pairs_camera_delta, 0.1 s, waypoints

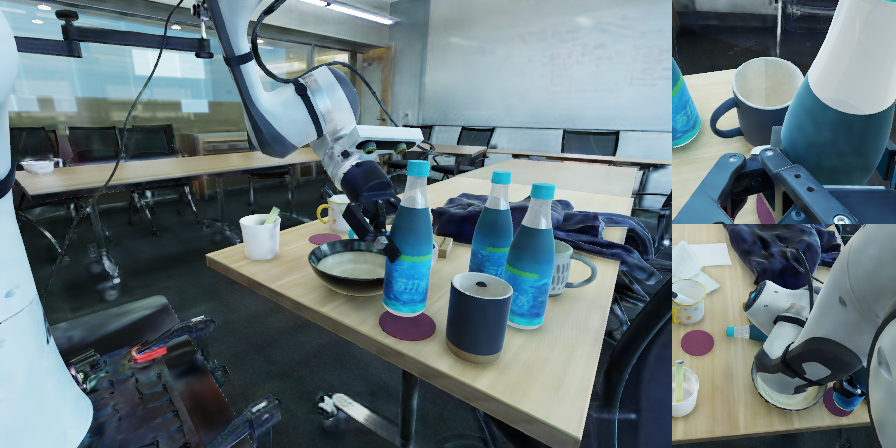R 113 41 512, 44 75 -50, -83 12 -55, 66. Camera 325, 0 -95 -30

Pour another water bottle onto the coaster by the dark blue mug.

position x=+6 y=+18 z=+14 rotation rx=+0.8 ry=+1.3 rz=-1.5 grip=-40
